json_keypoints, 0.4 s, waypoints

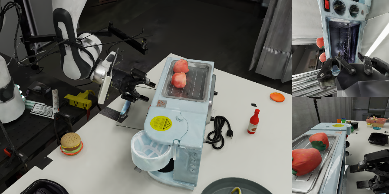R 427 335 117, 89 33 -32, -30 -12 -95, 72. Camera 931 -453 860, -43 64 -63, 83 55 -1
{"arm": {"points": [320.0, 295.9, 155.6, 440.1, 341.1, 160.4, 412.9, 329.8, 73.8]}}

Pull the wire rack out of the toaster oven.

{"arm": {"points": [320.6, 296.0, 153.6, 441.2, 339.9, 158.5, 413.7, 329.6, 71.6]}}
